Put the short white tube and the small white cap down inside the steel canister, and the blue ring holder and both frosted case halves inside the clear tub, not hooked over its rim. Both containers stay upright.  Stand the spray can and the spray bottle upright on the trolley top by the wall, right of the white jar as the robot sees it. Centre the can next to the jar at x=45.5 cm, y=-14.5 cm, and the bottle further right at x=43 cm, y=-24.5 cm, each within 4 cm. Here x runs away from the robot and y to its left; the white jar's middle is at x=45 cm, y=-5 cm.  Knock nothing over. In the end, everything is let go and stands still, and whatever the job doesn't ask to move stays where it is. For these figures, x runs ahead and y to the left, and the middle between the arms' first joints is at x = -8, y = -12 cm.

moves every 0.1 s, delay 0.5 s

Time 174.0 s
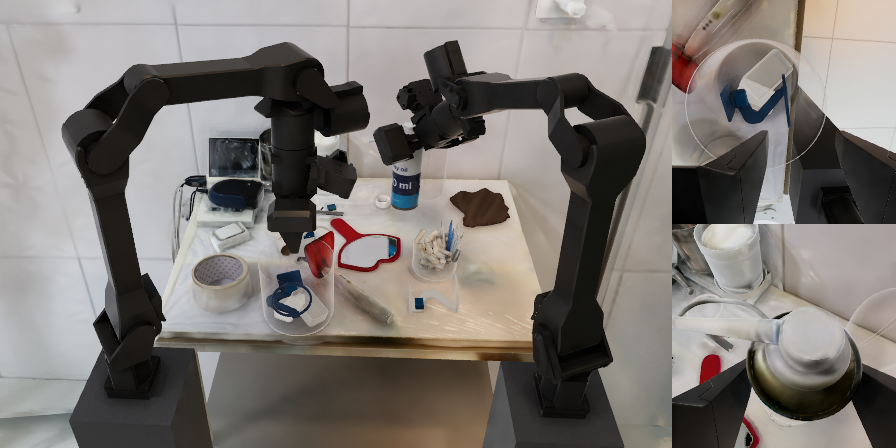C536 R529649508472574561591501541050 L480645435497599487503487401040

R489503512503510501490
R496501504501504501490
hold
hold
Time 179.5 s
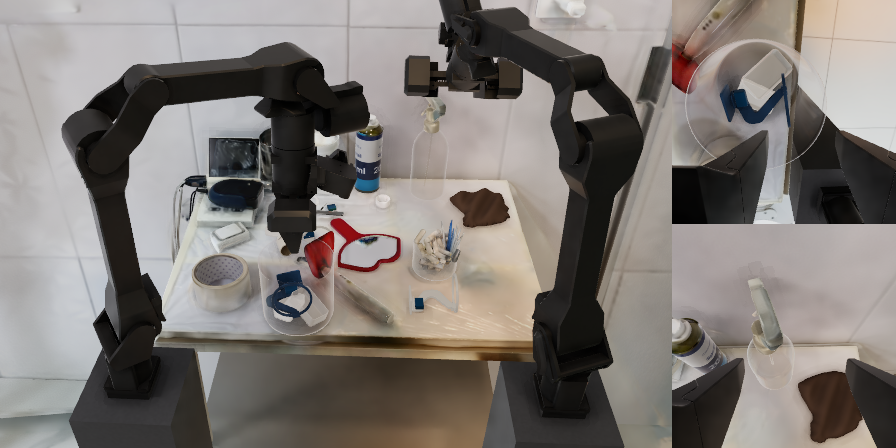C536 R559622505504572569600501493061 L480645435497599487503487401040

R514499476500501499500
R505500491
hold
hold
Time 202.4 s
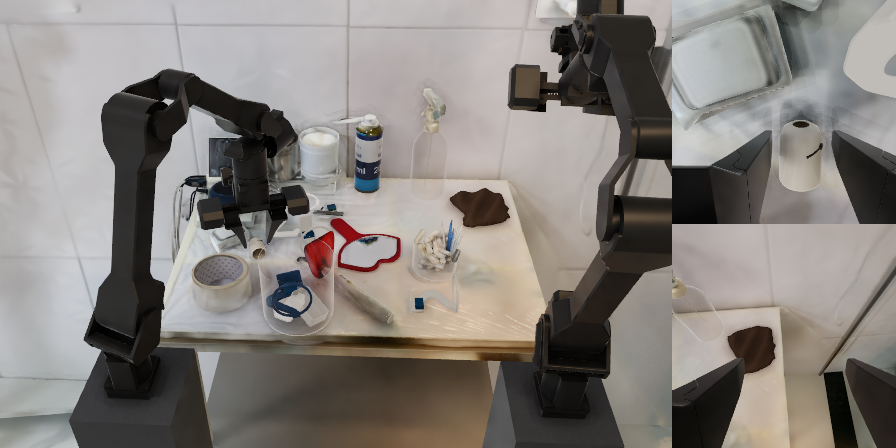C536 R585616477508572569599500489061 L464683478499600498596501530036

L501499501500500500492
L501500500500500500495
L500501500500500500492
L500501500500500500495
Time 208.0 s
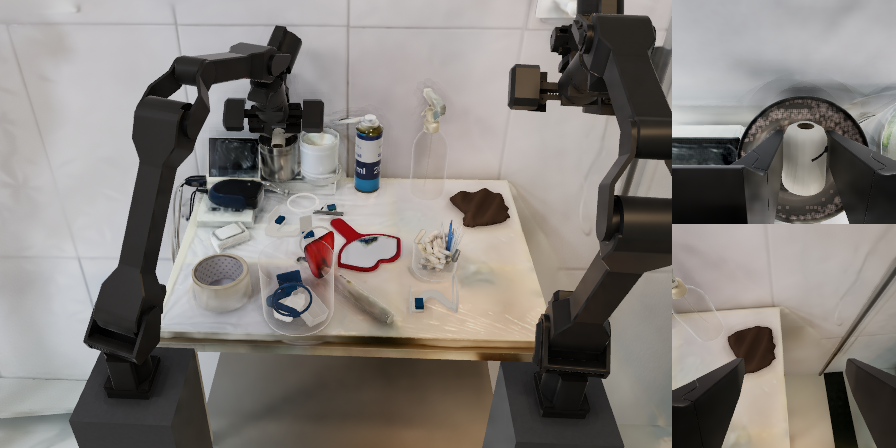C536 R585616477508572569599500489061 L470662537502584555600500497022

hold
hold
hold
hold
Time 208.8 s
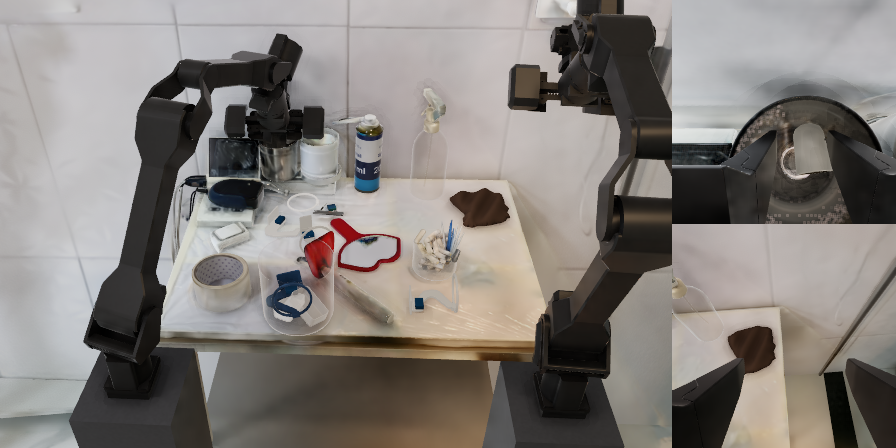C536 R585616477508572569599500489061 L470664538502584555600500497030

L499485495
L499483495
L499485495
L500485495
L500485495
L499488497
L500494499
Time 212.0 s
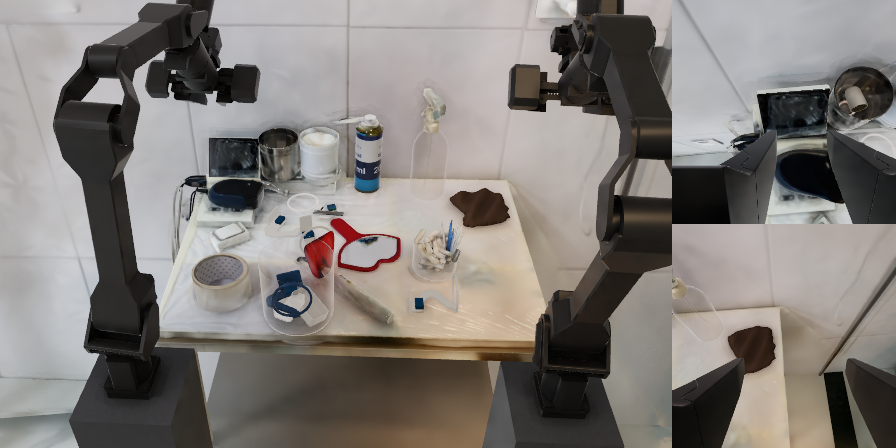C536 R585616477508572569599500489061 L444634517507580560599499489030

hold
hold
hold
hold
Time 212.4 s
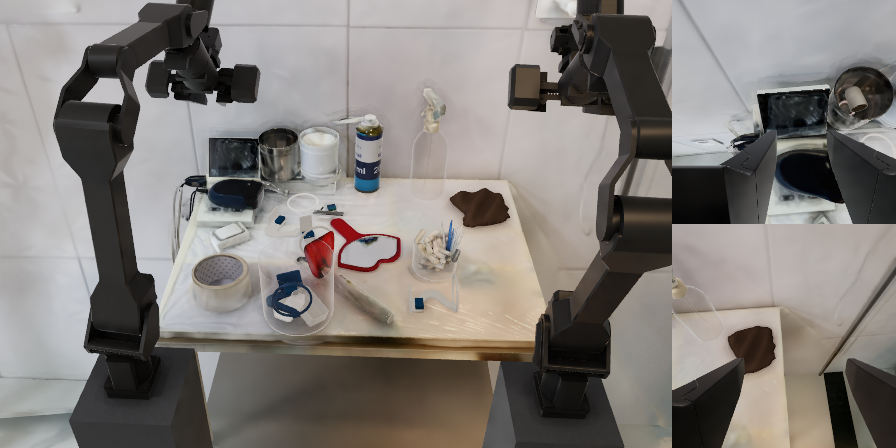C536 R585616477508572569599500489061 L444633517507580560599499489030

hold
hold
hold
hold
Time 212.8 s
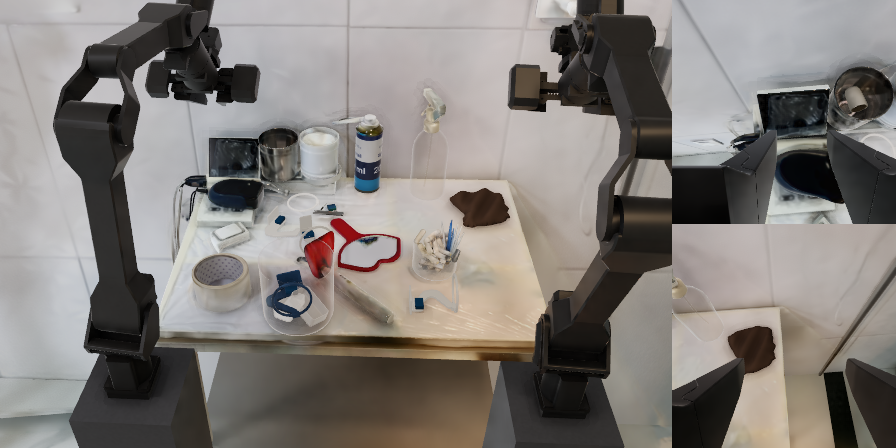C536 R585616477508572569599500489061 L444633517507580560599499489030

done
